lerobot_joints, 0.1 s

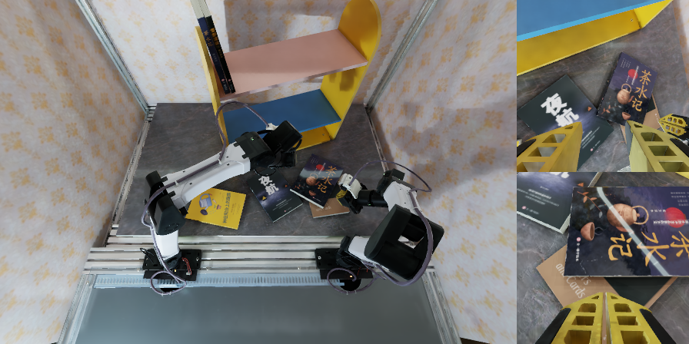R joints -33 74 37 -52 -42 -89, 212 -310 70, 36 55 -75, 83 -55 -1, 0. L joints -54 109 107 -53 -11 -49, 292 -90 221, 46 -37 -81, -15 -93 33, 37. Camera -112 1 854, 48 0 -87, -1 -100 0
{"right_j1.pos": -33.4, "right_j2.pos": 74.0, "right_j3.pos": 36.7, "right_j4.pos": -52.4, "right_j5.pos": -41.6, "right_j6.pos": -89.4, "right_grip.pos": 0, "left_j1.pos": -53.6, "left_j2.pos": 108.9, "left_j3.pos": 106.7, "left_j4.pos": -52.5, "left_j5.pos": -10.8, "left_j6.pos": -49.3, "left_grip.pos": 40}

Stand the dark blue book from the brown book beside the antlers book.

{"right_j1.pos": -33.4, "right_j2.pos": 74.0, "right_j3.pos": 36.7, "right_j4.pos": -52.4, "right_j5.pos": -41.6, "right_j6.pos": -89.4, "right_grip.pos": 0, "left_j1.pos": -51.9, "left_j2.pos": 112.7, "left_j3.pos": 104.4, "left_j4.pos": -45.9, "left_j5.pos": 0.9, "left_j6.pos": -45.2, "left_grip.pos": 44}
